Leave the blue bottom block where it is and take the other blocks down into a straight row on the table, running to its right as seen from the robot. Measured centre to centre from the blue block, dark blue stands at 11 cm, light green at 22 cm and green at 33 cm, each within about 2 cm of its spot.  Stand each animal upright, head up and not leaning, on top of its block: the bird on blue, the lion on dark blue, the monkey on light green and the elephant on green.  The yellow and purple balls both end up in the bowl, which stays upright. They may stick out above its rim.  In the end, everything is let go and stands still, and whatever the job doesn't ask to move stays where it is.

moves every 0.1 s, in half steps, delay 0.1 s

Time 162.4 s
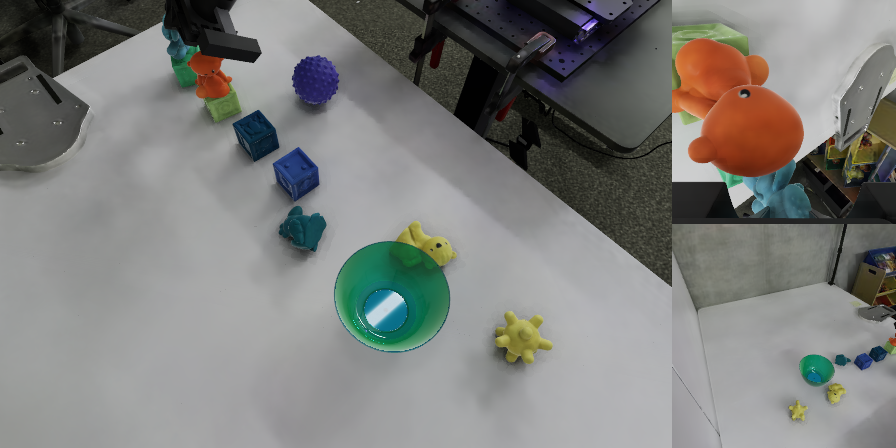C563 R430628411436577498432442455028

R504512499
R502508499
R502504500
R502504500
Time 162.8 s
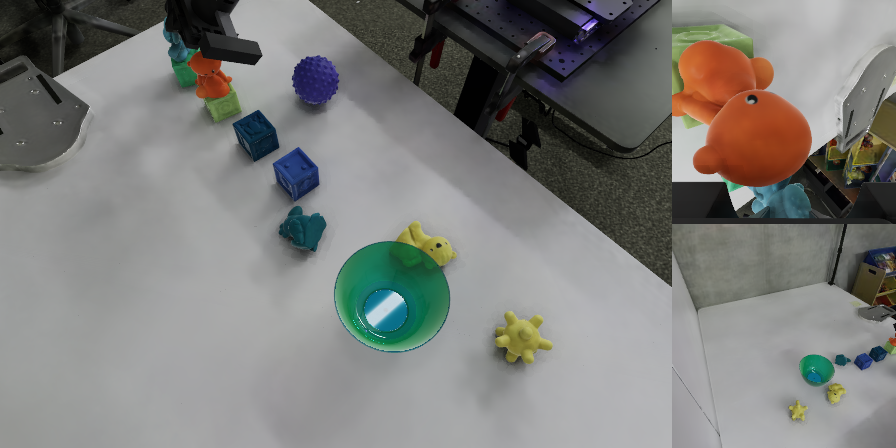C563 R430629411436577498432442455028

R502504500
R502504500
R502504499
R502504499
R502504500
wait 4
R500498500500502500524
R500496500500502500524
R500496500500500500517
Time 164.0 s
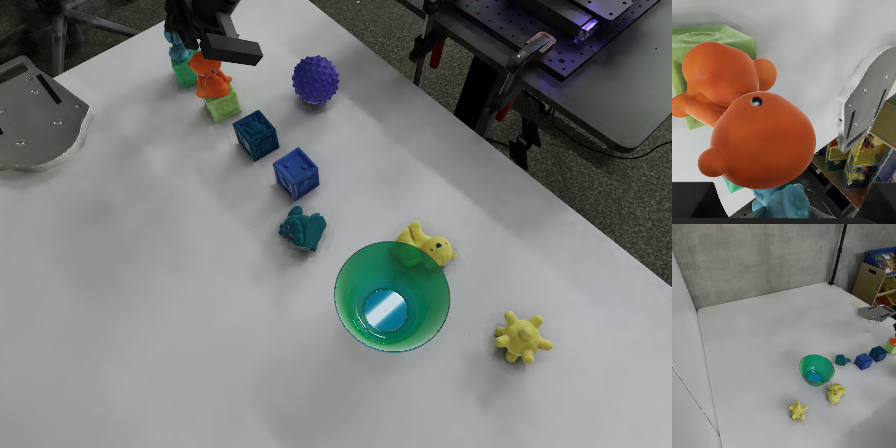C563 R431629411436577498432442455043

R500496500
R500488500
R498478500
R498464500
R494448499
